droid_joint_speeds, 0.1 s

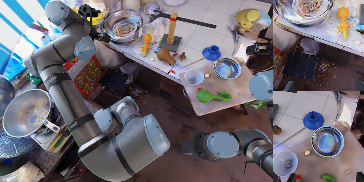R joints -72 -52 -112 -78 81 16, 371 -374 442, 49 -1 -87, -2 -100 0, 88. L joints -46 -54 -110 -86 70 42, 377 367 432, 47 -2 -88, -3 -100 0, 88. Camera -108 3 973, 38 19 -91, 21 -97 -11

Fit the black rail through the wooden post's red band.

[0.00, 0.00, 0.00, 0.00, 0.00, 0.00, 0.00, -0.49, -0.16, -0.18, 0.66, 0.25, 0.02, 0.00]
